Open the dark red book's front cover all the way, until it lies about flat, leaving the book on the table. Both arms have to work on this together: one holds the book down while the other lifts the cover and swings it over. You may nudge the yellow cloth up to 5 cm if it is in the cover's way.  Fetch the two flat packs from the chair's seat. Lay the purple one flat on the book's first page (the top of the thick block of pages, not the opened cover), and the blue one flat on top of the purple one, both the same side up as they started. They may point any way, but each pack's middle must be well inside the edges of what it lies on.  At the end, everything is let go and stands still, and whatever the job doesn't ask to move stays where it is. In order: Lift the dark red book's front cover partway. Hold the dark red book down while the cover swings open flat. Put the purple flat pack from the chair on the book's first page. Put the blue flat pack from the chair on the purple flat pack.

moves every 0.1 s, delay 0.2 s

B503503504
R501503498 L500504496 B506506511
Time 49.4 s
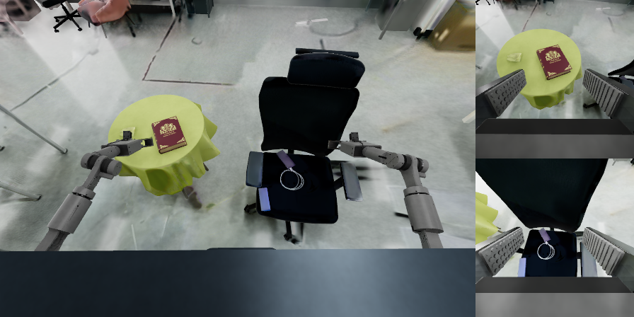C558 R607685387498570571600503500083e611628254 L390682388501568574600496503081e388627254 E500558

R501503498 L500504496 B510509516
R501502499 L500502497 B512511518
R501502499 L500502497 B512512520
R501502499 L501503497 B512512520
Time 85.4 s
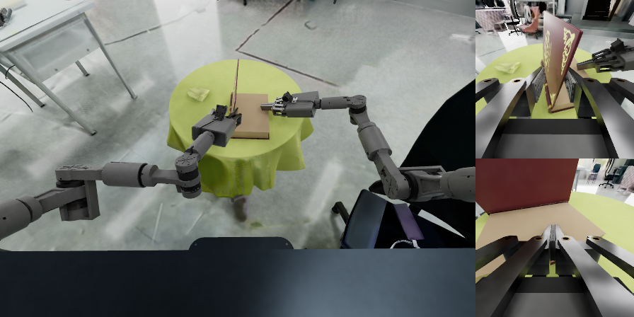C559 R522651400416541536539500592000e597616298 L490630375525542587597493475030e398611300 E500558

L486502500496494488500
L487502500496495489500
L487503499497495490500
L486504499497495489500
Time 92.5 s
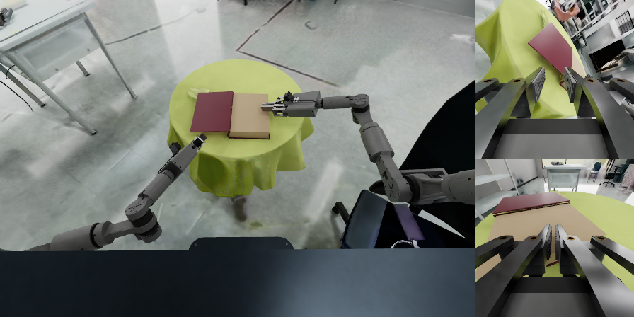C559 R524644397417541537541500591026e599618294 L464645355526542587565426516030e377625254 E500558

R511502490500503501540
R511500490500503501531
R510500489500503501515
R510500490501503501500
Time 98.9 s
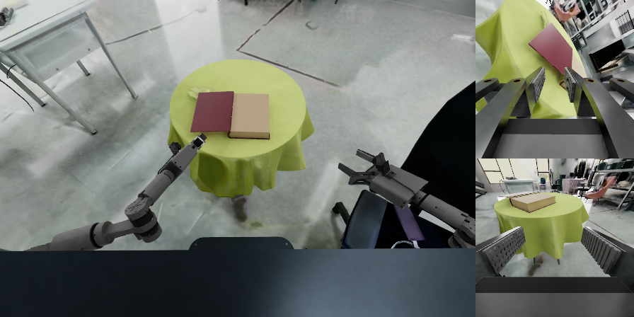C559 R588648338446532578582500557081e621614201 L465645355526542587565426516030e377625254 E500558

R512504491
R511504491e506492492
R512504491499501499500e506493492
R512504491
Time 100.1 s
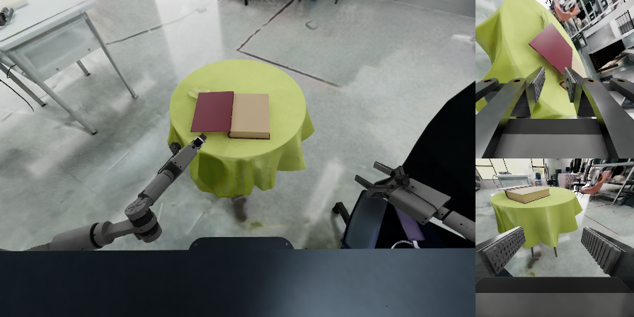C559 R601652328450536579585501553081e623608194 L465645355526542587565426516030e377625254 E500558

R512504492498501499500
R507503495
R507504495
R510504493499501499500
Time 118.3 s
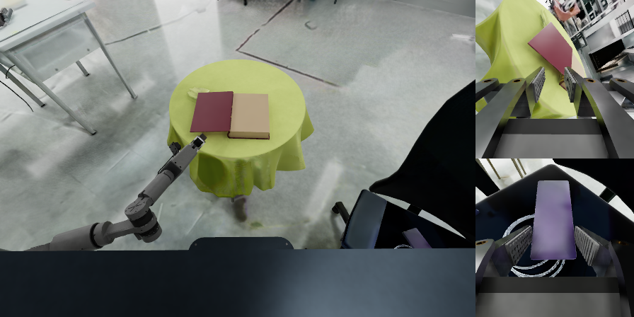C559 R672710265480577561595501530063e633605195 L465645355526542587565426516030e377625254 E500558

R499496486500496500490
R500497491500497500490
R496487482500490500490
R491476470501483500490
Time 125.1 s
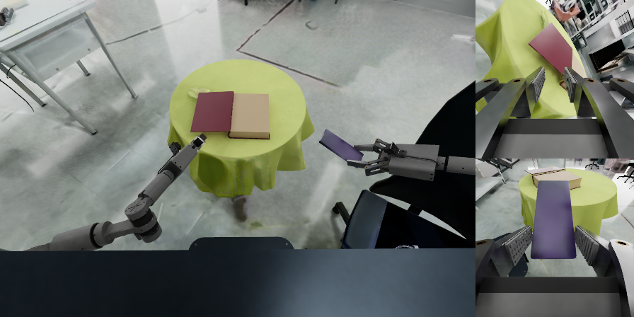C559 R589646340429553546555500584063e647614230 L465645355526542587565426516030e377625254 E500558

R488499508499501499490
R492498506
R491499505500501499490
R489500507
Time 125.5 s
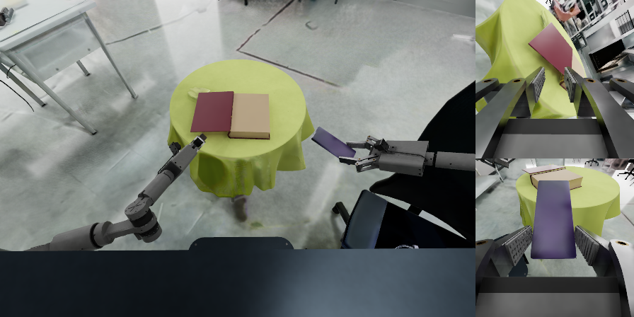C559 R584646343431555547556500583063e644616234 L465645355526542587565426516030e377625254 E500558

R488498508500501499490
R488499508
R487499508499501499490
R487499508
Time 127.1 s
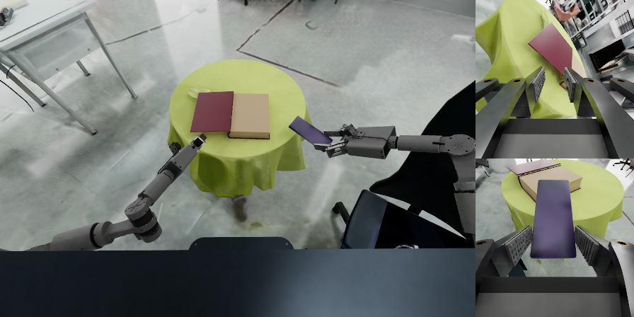C559 R566646356438561550563500578063e633623249 L465645355526542587565426516030e377625254 E500558

R491499506
R489499507499501500490
R488499508499502499490
R487499508
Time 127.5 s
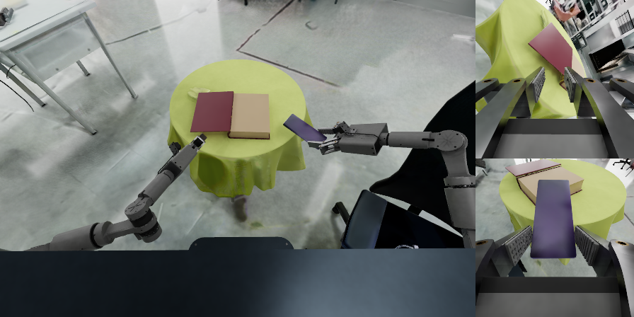C559 R563646359440562550564500577063e629625253 L465645355526542587565426516030e377625254 E500558

R487498508499501499490
R487498508
R487498509500501500490
R488499508499501500490
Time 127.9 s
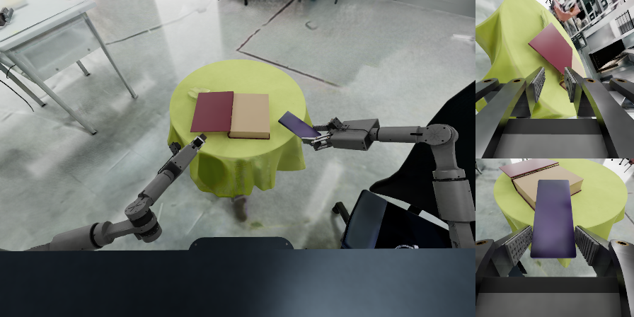C559 R558645362442564551565499576063e625626257 L465645355526542587565426516030e377625254 E500558

R491499505
R491499506500501499490
R489500507
R487499508499501499490
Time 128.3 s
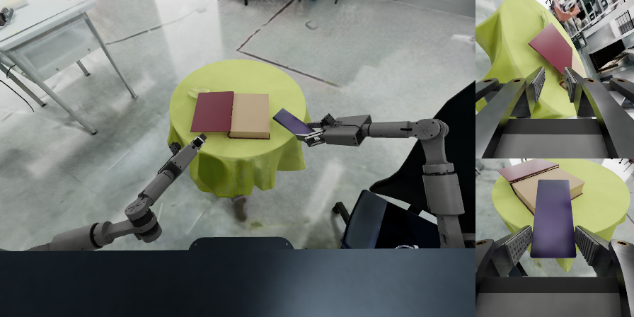C559 R554645365444565551567500574063e621626262 L465645355526542587565426516030e377625254 E500558

R487499508
R487498509499501500490
R488499508499502499490
R488498508
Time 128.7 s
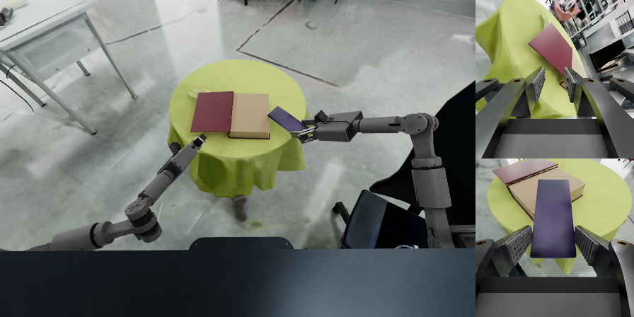C559 R549645368445566551568500573063e616627266 L465645355526542587565426516030e377625254 E500558

R486498508500501500490
R491499505
R491499505499500499490
R489500507499501499490
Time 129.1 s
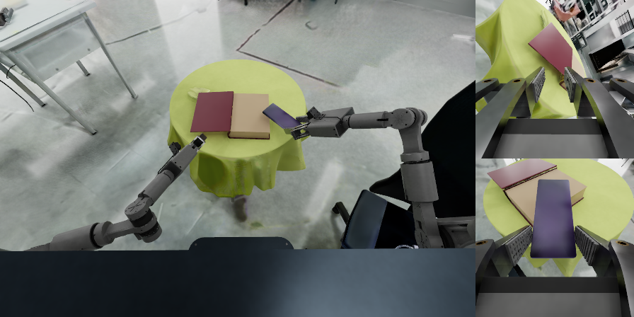C559 R544645371447567552569500572063e611627270 L465645355526542587565426516030e377625254 E500558

R487498509499501500490
R487499507499501500490
R487498508499501499490
R487499508499501499490e498496514
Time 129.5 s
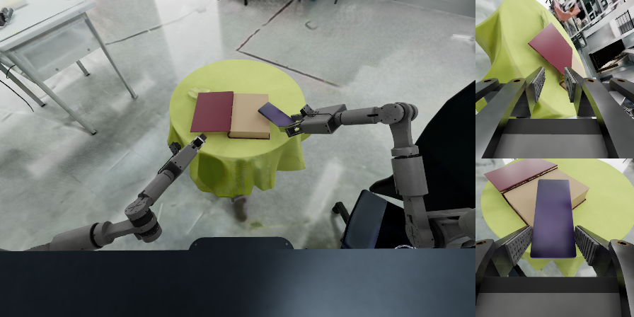C559 R540645374448568551571500571063e607626274 L465645355526542587565426516030e377625254 E500558

R487498509e500495514
R488499508500501499490
R492499506
R491499505499501499490e499496511
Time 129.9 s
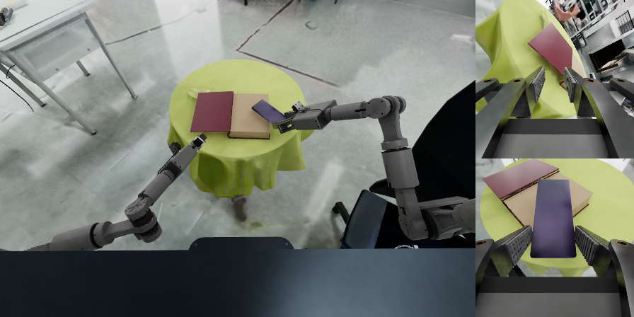C559 R535645378451570552572500569063e604625279 L465645355526542587565426516030e377625254 E500558

R489500507e499495514
R488499508500501499490
R488499508
R487498508499501500490
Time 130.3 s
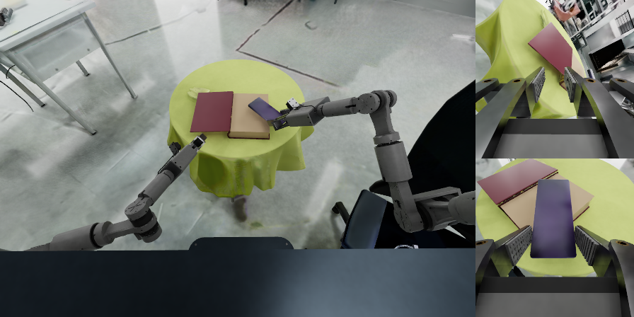C559 R531645380452571552573500568063e602623282 L465645355526542587565426516030e377625254 E500558

R487498508498501499490e497493516
R487499507e500493516
R490499508500501499490
R492499506
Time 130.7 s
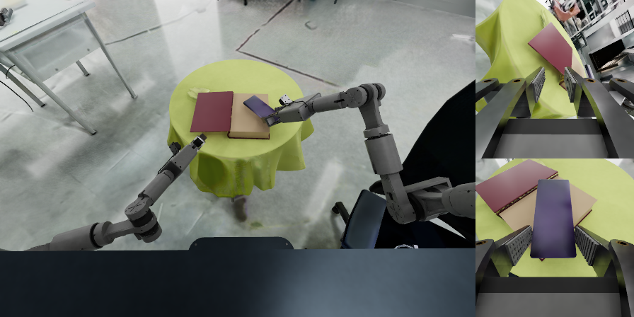C559 R525644383453572551574500567063e598621287 L465645355526542587565426516030e377625254 E500558

R491501505
R493503504499501499490e503495509
R493504503e505495510
R495503505
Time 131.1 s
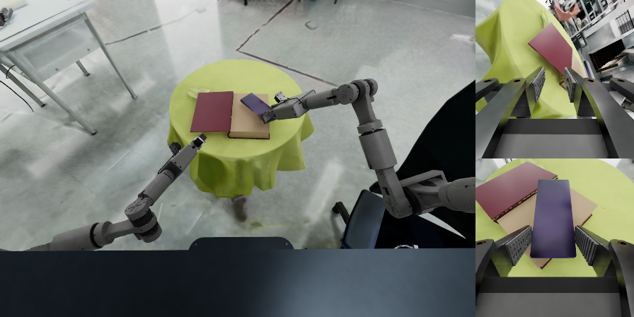C559 R522645385455573551576501565063e597620290 L465645355526542587565426516030e377625254 E500558

R496503504
R496503503
R496503502
R496502502499501500490e503496507
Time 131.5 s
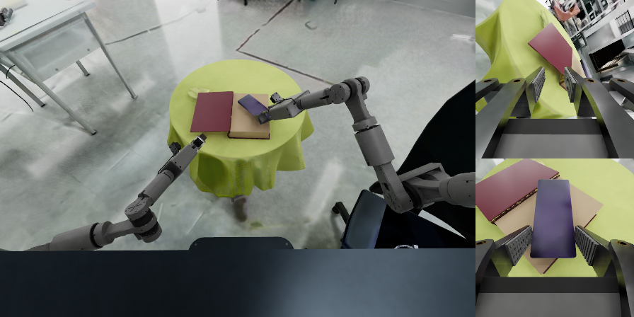C559 R521647387456574552576500565063e597618293 L465645355526542587565426516030e377625254 E500558

R496502502e504496508
R497501503
R497502503
R496502502
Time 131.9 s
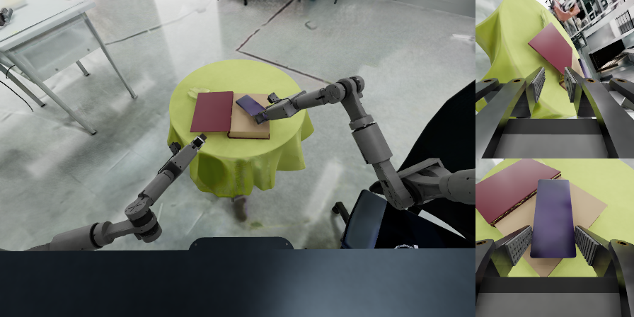C559 R518647387456574551576501565063e597617294 L465645355526542587565426516030e377625254 E500558

R496502502
R496502502500501499490
R497502502e502496507
R496502502e505496508
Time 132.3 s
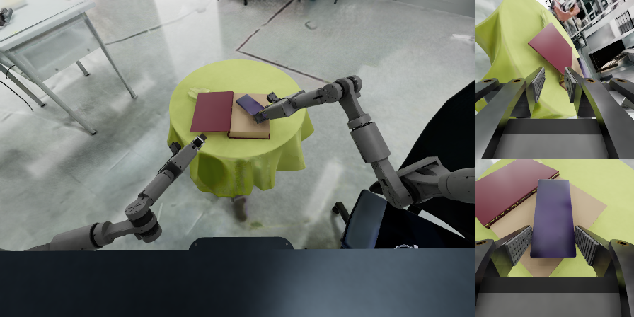C559 R518648389458574552577500563063e597617295 L465645355526542587565426516030e377625254 E500558

R497502503
R498501502
hold
hold
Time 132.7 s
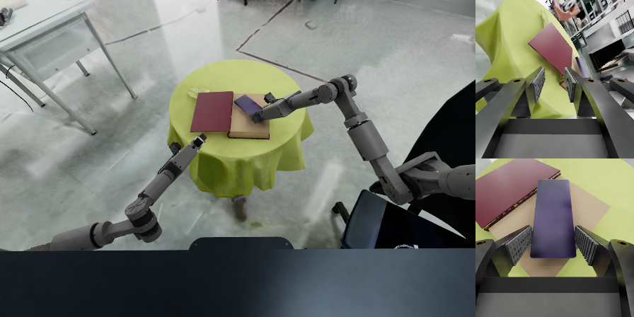C559 R516649390458574552577499563063e597616297 L465645355526542587565426516030e377625254 E500558

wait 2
R500502500
R500504500
R500505500
R500505499
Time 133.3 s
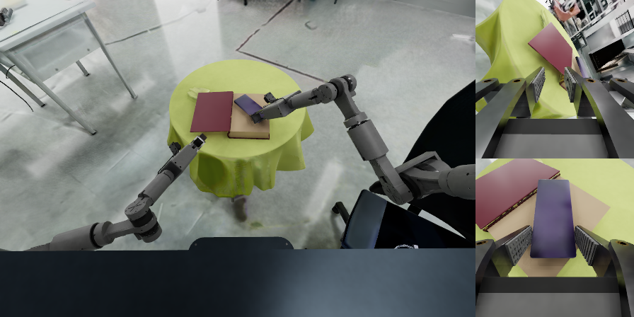C559 R516649390458574552577500563063e597616297 L465645355526542587565426516030e377625254 E500558

R500505500
R500505500e505498503
R500505500e506498504
R500505500
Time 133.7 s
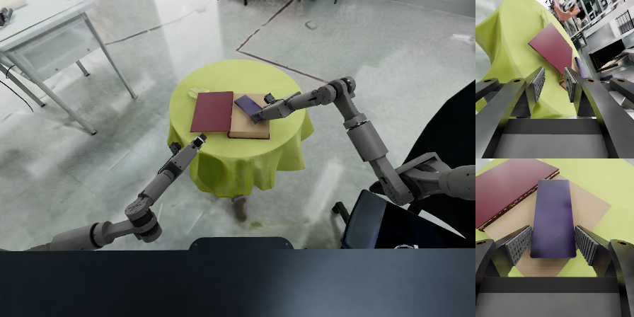C559 R516651390457574552577500563063e597616296 L465645355526542587565426516030e377625254 E500558

R500505500
R500503500
R500503500
R500504500
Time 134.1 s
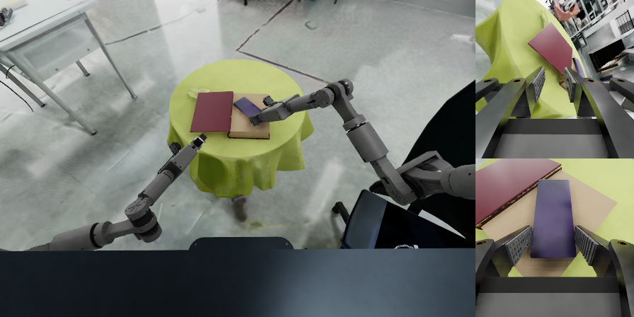C559 R516653390457574552577500564063e598616296 L465645355526542587565426516030e377625254 E500558

R500505500
R500505500
R500500500
R500500500
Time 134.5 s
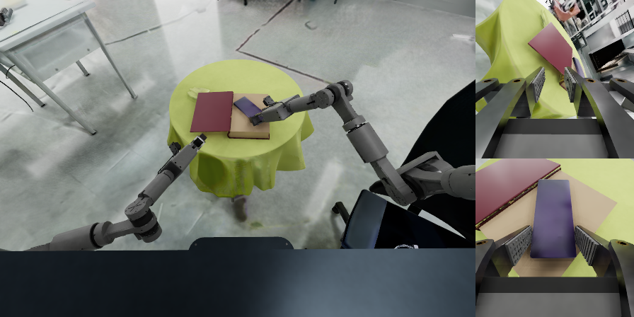C559 R516653390457573553577500563063e598616296 L465645355526542587565426516030e377625254 E500558

hold
R500500499
R501500499
hold
R500500500500500500520
R500500499500500500520
R500500499500500500519
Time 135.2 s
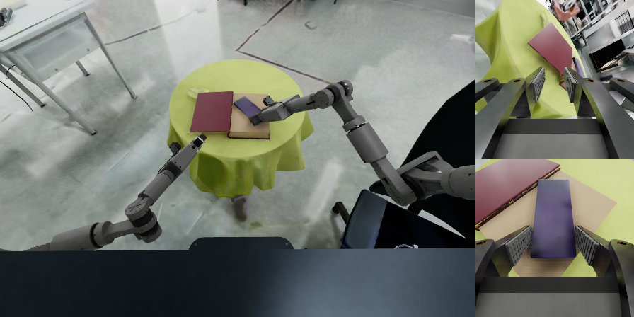C559 R516653390457574553578500563063e598616296 L465645355526542587565426516030e377625254 E500558

R500500500500500500509
hold
hold
hold
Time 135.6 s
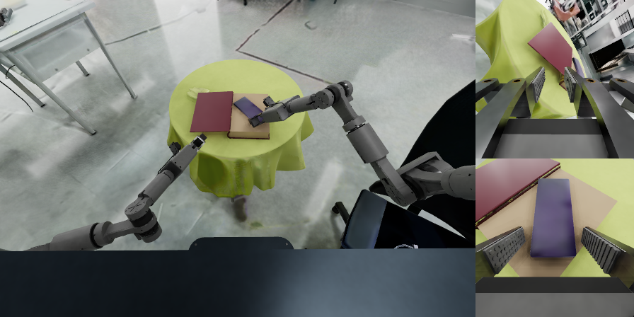C559 R516653390457574552577500563081e599616296 L465645355526542587565426516030e377625254 E500558

hold
R502478492502499502500
R505456483503498504500
R504469483504497504500
R503489487505497503500
R502498486504497503500
R501498486504497504500
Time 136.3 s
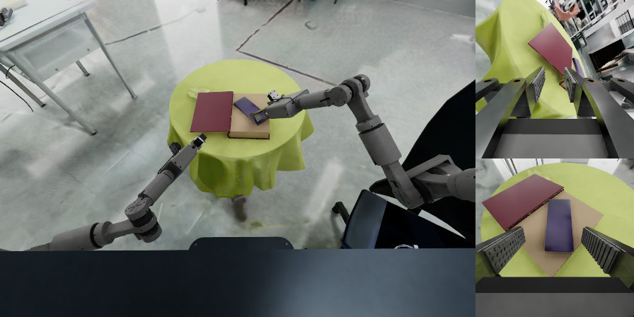C559 R517641383452569554575501566081e604618293 L465645355526542587565426516030e377625254 E500558

R502498486504497504500
R502498486504497503500
R501499491502498502500
R501500491502498502500
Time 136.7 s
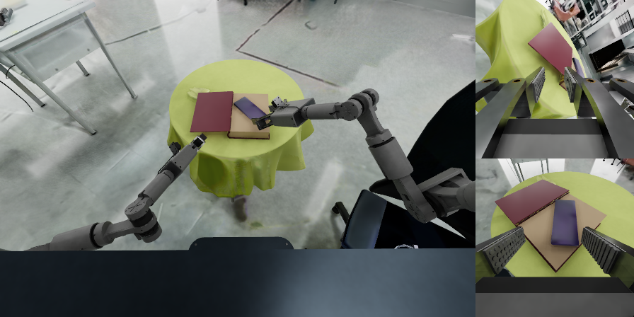C559 R517639378445562556572500570081e610620286 L465645355526542587565426516030e377625254 E500558

R501500488504497504500
R501501485504497504500
R502502485504497504500
R501500485504497504500
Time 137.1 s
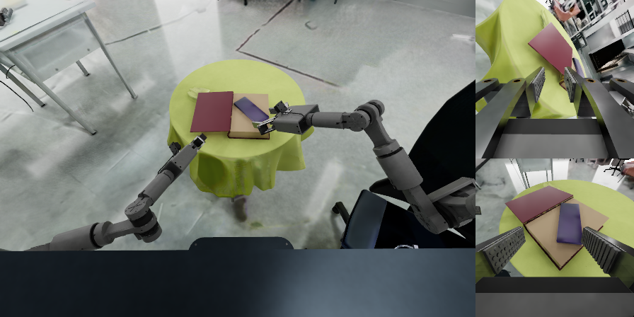C559 R517639373440556557569501572081e616622280 L465645355526542587565426516030e377625254 E500558

R502502487503498503500
R501501487503498503500
R501501486503498504500
R502501485503498504500
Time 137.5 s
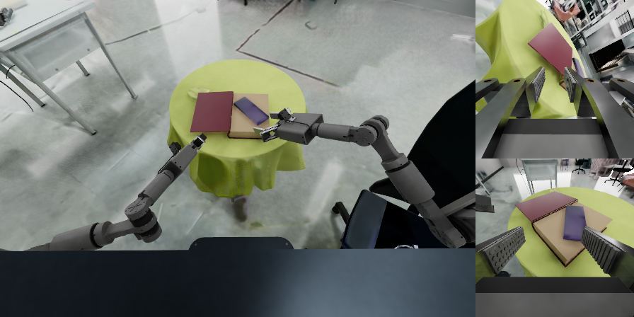C559 R517638368435549558566500575081e622623272 L465645355526542587565426516030e377625254 E500558

R502502485503498503500
R502502485503497503500
R502502485503497504500
R502502486503498504500
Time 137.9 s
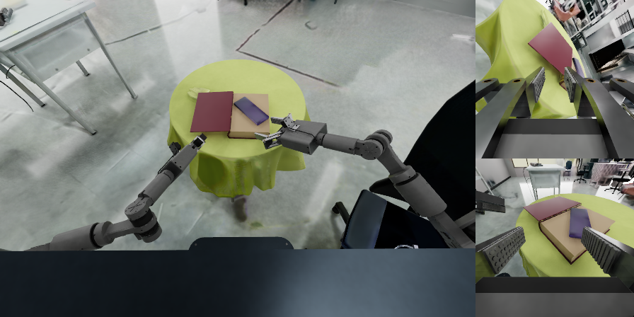C559 R517638362430542557563500577081e628623266 L465645355526542587565426516030e377625254 E500558

R502503486502499503500
R503504485501500502500
R503504485501500502500
R503503485502500502500
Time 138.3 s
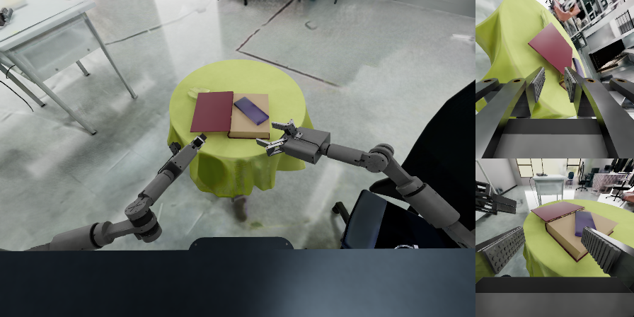C559 R518638356427536558562501578081e634621260 L465645355526542587565426516030e377625254 E500558

R503503486502500502500
R503503485502500502500
R503503485502500502500
R503504485501500503500
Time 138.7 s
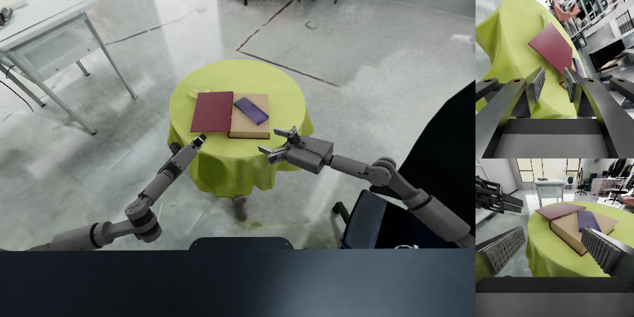C559 R519639351426532559562500578081e637620255 L465645355526542587565426516030e377625254 E500558

R502503490
R502504490501501501500e500500486
R503503488e499501480
R504504486500502501500
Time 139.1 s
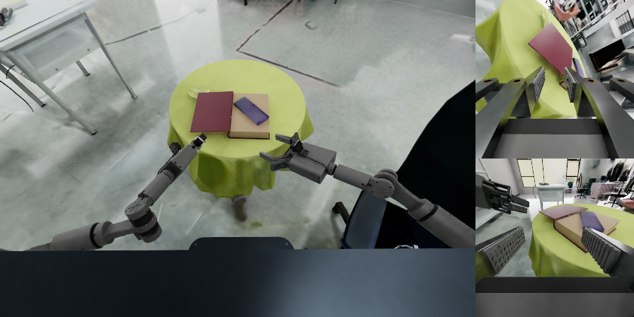C559 R520639346425528560562500578081e640619250 L465645355526542587565426516030e377625254 E500558

R504504487501502501500
R504504486501502502500
R504504485501502502500
R503504485
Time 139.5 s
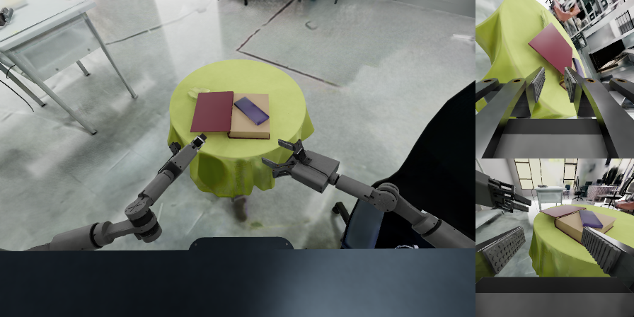C559 R522640340426525563565501576081e641618242 L465645355526542587565426516030e377625254 E500558

R503505486501502501500
R503503491
R503505490500501500500
R504504488500502500500
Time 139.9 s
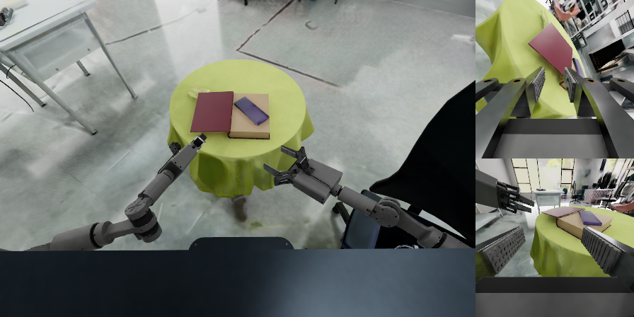C559 R523641334427523565567501575081e643616237 L465645355526542587565426516030e377625254 E500558

R504505486500503500500
R504505487500503501500
R504504487500503501500
R504504486500503500500
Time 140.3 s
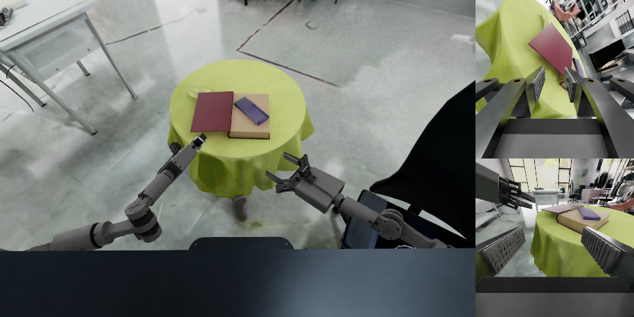C559 R525642330430522568570501572081e643615230 L465645355526542587565426516030e377625254 E500558

R505505486500503500500
R505505487500503501500
R503504491
R503504490500502500500
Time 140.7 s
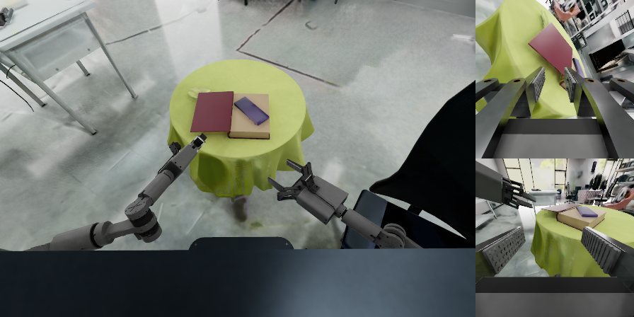C559 R528644324433521571573501569081e642614224 L465645355526542587565426516030e377625254 E500558

R504504489501504500500
R505506487500504500500
R505506486499504500500
R505505487499504500500
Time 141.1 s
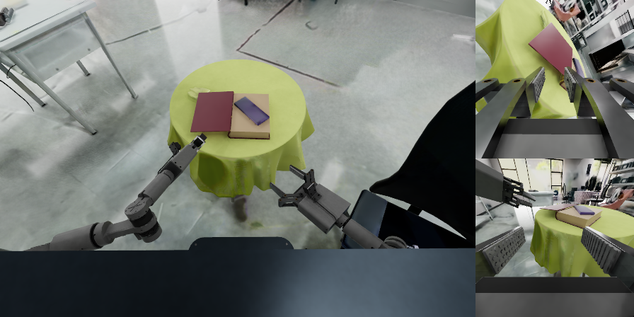C559 R529646320436520574576500565081e641612218 L465645355526542587565426516030e377625254 E500558

R505505487500504500500e501496493
R505505487500504500500e503496496
R503507486499503500500
R503504491
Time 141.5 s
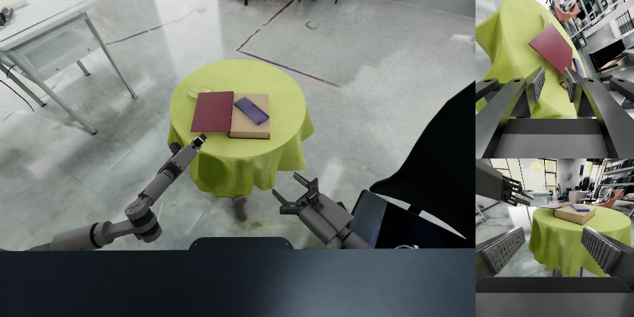C559 R531648315440521578579501561081e640610213 L465645355526542587565426516030e377625254 E500558

R503504491500502500500
R505504489500504500500
R505506487499504500500
R505506487499504500500
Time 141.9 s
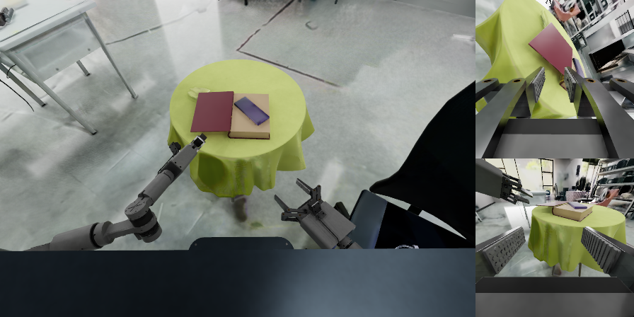C559 R533649311444521580582500557081e640609210 L465645355526542587565426516030e377625254 E500558

R505506487500504500500
R504506487500504500500
R504506487499504500500
R505505487499504500500
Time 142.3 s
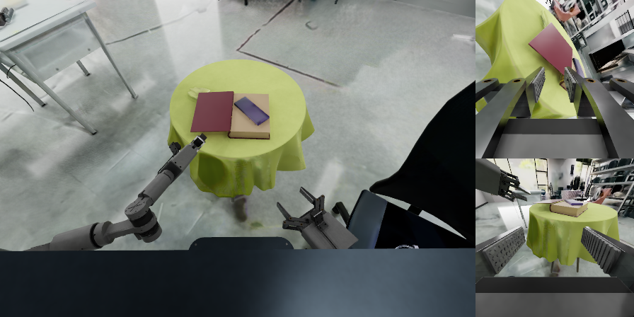C559 R536651306449521584585500552081e638607204 L465645355526542587565426516030e377625254 E500558

R503503490e500498497
R503504490500502500500e500499498
R504505489500504500500
R505506488499504500500
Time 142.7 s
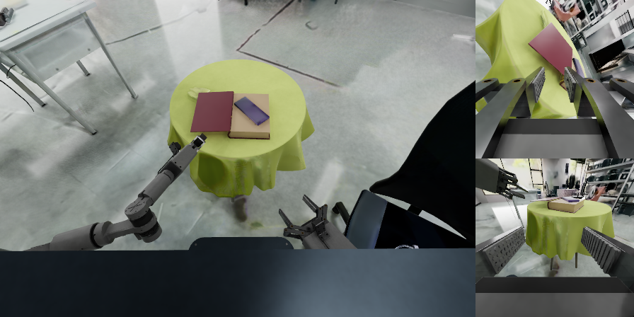C559 R537652301453521586588501548081e636605200 L465645355526542587565426516030e377625254 E500558

R505505487499504500500
R505505487500504500500
R504505487500504500500
R504506487500504500500
